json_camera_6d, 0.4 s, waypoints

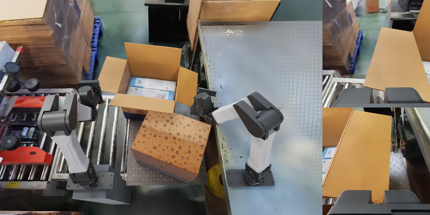R 171 9 1064, -19 -32 93, 95 17 25, 0. L -344 -71 1063, -5 -58 81, 100 -4 3, 0. Camera 1212, 0 -48 -88
{"right": {"position": [0.171, 0.009, 1.064], "rotation": [0.236, -0.931, -0.278, 0.953, 0.167, 0.252], "gripper": 0.000}, "left": {"position": [-0.344, -0.071, 1.063], "rotation": [-0.019, -0.812, -0.584, 0.999, -0.043, 0.027], "gripper": 0.000}}

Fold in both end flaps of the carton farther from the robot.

{"right": {"position": [0.172, -0.039, 1.011], "rotation": [0.033, -0.894, -0.446, 0.951, -0.109, 0.289], "gripper": 0.000}, "left": {"position": [-0.342, -0.090, 1.075], "rotation": [-0.019, -0.809, -0.587, 0.999, -0.042, 0.026], "gripper": 0.000}}
